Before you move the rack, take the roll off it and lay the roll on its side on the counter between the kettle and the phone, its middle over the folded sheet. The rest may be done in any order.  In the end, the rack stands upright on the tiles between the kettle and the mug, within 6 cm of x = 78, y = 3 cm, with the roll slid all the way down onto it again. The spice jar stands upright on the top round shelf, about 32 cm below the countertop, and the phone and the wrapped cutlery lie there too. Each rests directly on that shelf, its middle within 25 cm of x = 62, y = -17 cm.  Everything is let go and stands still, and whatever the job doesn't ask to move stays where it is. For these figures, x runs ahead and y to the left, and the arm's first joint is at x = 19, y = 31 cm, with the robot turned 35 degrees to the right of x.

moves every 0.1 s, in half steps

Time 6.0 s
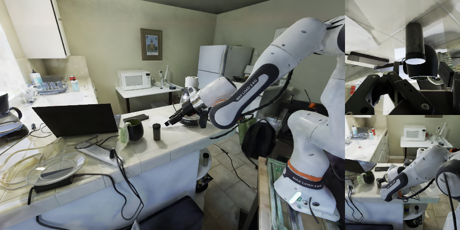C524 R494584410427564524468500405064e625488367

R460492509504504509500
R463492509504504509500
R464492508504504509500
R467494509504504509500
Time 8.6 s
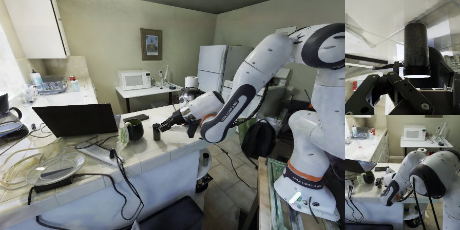C524 R482595412424559528466500406064e606496366

R477518509
R480512509
R481510508
R481508508
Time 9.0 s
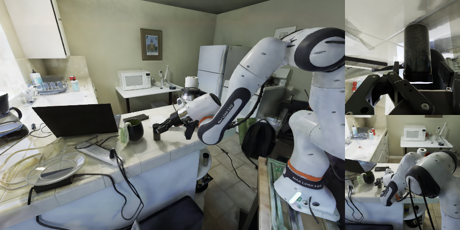C524 R479597413424559528466500406064e602498367

R480508509
R480510509
R484508509
R490506507
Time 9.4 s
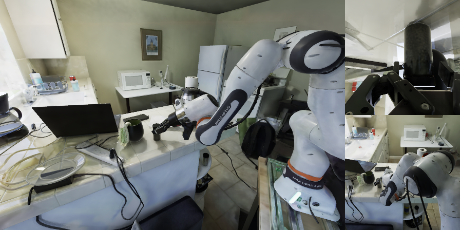C524 R477599414424559528466501406064e600499367

R493502505
R495500503
R497498502
hold
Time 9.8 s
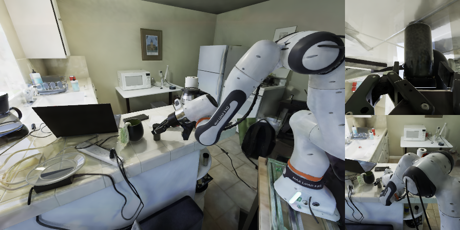C524 R476599414424559528466500406064e599499367

hold
hold
hold
hold
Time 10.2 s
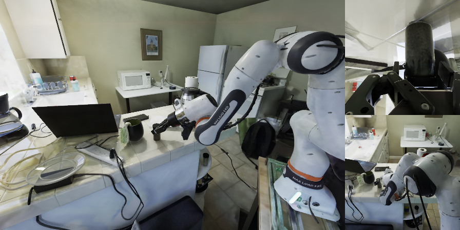C524 R476599415424559528466500406064e599499368

hold
hold
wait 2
R502500499500498500460
R502500499500498500460
